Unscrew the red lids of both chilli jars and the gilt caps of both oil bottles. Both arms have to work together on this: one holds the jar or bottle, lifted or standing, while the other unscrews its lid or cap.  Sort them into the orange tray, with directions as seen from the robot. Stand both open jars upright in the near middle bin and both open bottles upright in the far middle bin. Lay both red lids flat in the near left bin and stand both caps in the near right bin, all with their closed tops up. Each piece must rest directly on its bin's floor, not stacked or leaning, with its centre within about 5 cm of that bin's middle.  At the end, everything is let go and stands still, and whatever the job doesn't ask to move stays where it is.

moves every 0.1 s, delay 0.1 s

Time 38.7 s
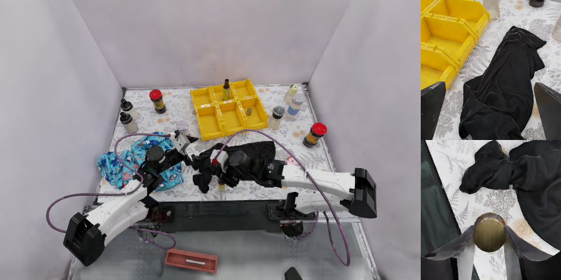C559 R501701329429566527535500594027 L487681355584502554554500416090

R500476500
R500456500
R499437500
R495421503501500503490
R495417505501500504490
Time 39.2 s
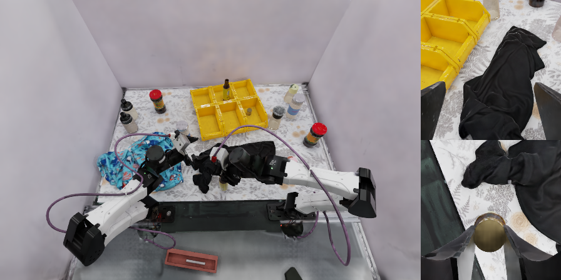C559 R502690329431567526535500594027 L487681355584502554554500416090

R497433522501503502490
R498448538500505500490
R497472560500508499490
R494486571501507500490
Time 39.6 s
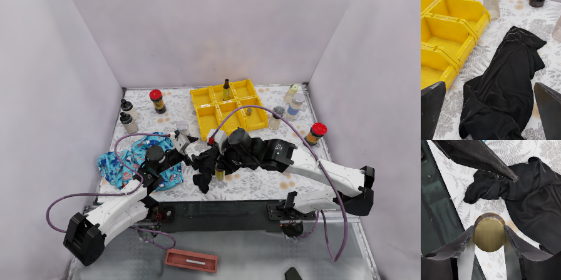C559 R500674339433567531542500591027 L487681355584502554554500416090

R491496568502505502490
R488496562503503504490
R485487549505500507490
R483478540507499509490
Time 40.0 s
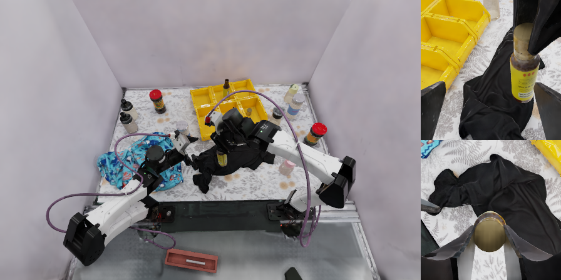C559 R500683358442574534552501586027 L487681355584502554554500416090

R484471526508497510490
R486469516508496510490
R488469510507496509490
R490470509507497508490
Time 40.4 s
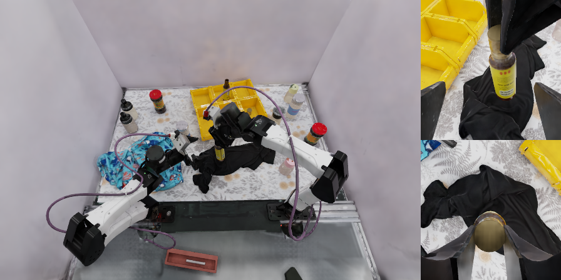C559 R498683363440572535552501586027 L487681355584502554554500416090

R491471509507497508490
R491471509507497508490
R492474509506498507490
R495480506505499505490
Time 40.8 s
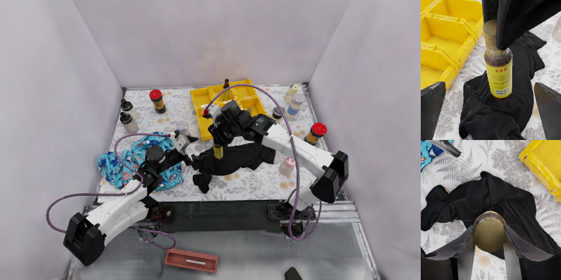C559 R497679364437568536550501587027 L487681355584502554554500416090

R497490502502499503490
R500498500
R501501498
R502501499
